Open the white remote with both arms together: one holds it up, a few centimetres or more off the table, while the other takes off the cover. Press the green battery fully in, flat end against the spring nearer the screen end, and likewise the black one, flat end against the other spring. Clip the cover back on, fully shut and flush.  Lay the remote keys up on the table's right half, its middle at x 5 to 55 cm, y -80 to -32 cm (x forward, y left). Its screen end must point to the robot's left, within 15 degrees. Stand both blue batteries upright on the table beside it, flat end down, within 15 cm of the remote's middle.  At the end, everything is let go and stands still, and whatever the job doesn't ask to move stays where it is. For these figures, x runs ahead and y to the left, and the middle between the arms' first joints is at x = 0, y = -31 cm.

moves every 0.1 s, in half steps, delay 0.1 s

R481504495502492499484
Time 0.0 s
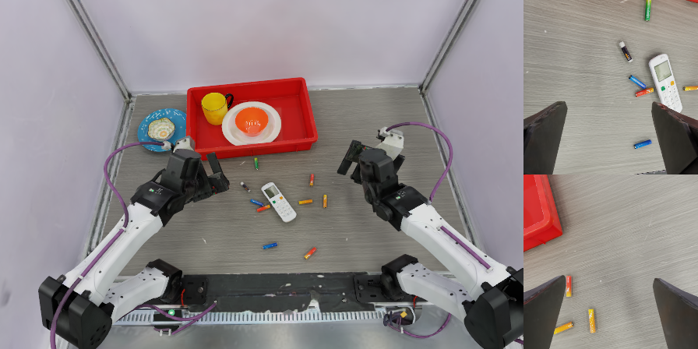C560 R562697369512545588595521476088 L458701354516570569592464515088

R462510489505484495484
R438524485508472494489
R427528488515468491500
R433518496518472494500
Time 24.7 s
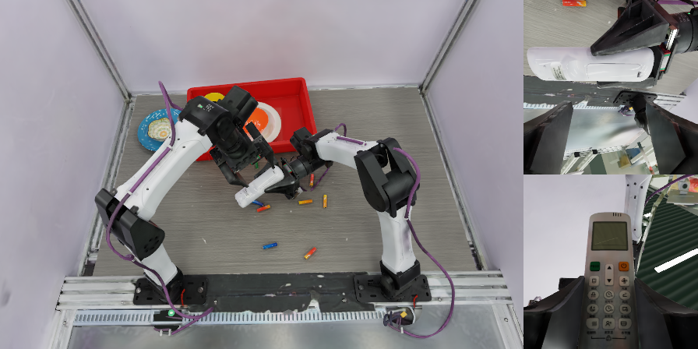C560 R491695350414509450550500414047 L491680351527595518581468549076

L503502505
L503502505
L501502502
L501504502
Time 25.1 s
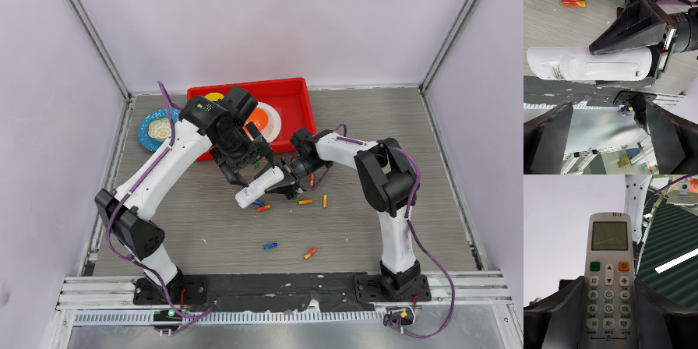C560 R491696350414510450550500414047 L491680351527595518581467549076

L501504502
L501504502
L501504502
hold
hold
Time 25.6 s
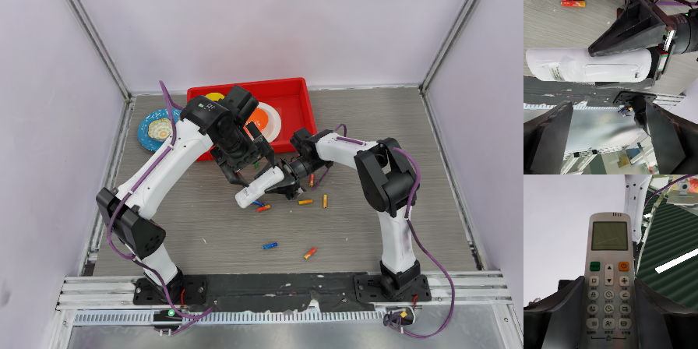C560 R491696349414510450550500414047 L492680351527595518581468549076

hold
L505518505500498502500
L512538511
L513550514499498504500
L515558516497498505500
L515548516
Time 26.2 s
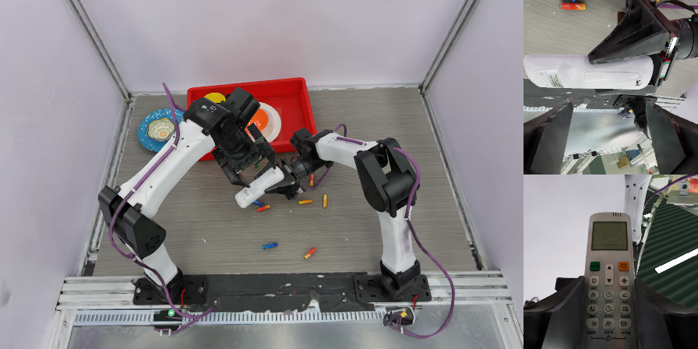C560 R491696349414510450550500414047 L492684352526595517581469549076

L516540512
L513536507
L511536505
L509528504
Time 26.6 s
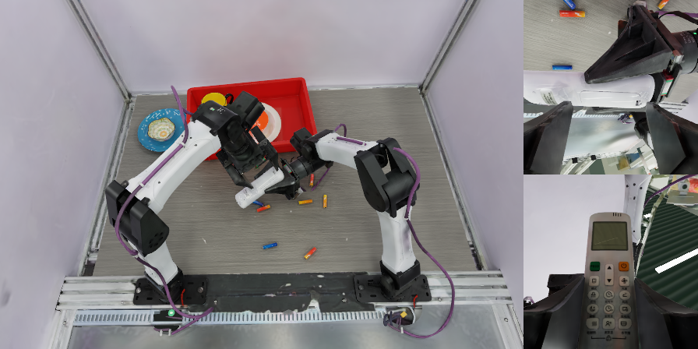C560 R491696349414510450550500414047 L494688354525595516581470550076

L506522501
L504516501502498500490
L502516499500498502490
L501514496500500502492
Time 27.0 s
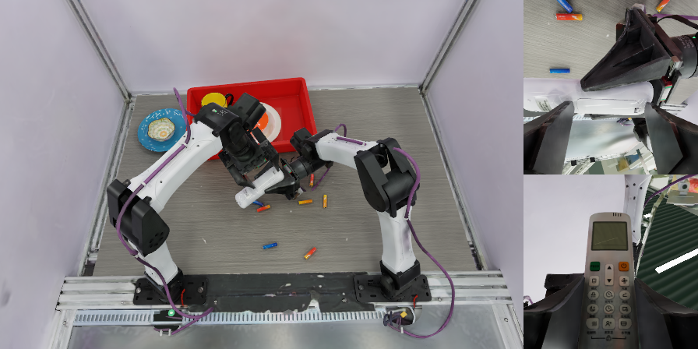C560 R491696349414510450550499414047 L495690355526595517581469550070

L499514496
L499514496
R500494502 L499512498
R500492502 L497510497
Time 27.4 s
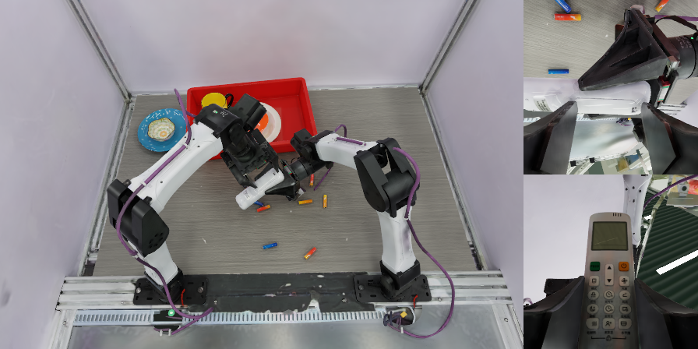C560 R491697349414511450550499414047 L495690355526595517581469550066

R500492502 L497508497
R500492502 L490510491496500507500
R500492502 L483510486493500513500
R500492502 L476510480489500518500
R500492502 L470510472488500522500
R500492502 L466510471486500523500
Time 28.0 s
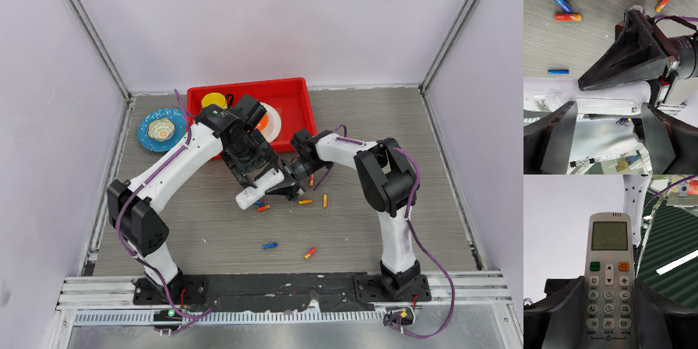C560 R491697349414511450550498414047 L495690355525595518581469550066

R501494504 L462510468484500525500
R501494506 L461510468484500525500
R501494506 L457512465483500527500
R501494506 L454512462481500528500
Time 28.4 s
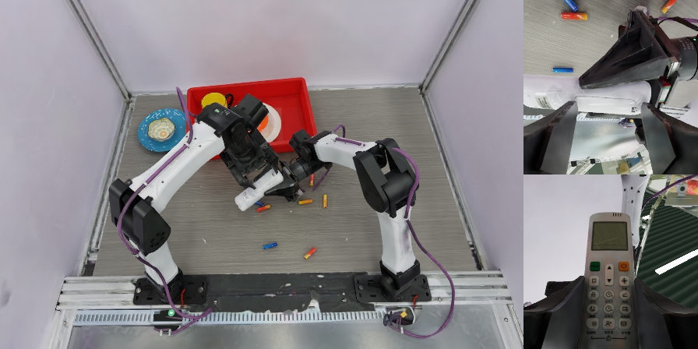C560 R491697348415511449551498414047 L494690354522596517582472551066

R501494506 L450512459480500530500
R502494507 L452512461481502528500
R502494507 L454514462481502526500
R503494505 L459516467484502523500
